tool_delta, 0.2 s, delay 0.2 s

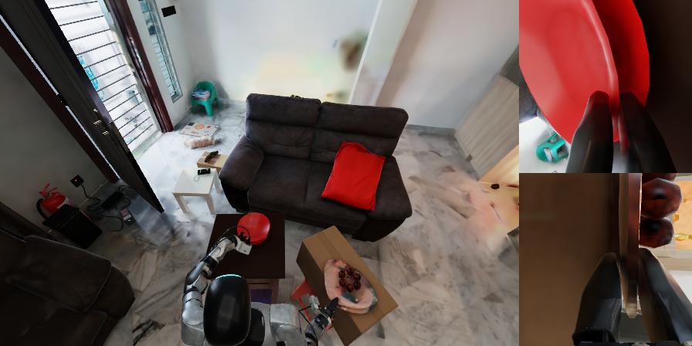R 328 1082 245, 73 12 67, 9 -99 7, 11. L -99 1005 515, 43 70 57, -38 71 -59, 7. Camera 1808, -1 71 70, 100 2 0

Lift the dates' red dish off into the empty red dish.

R498498501500499501489 L499505502499499502493
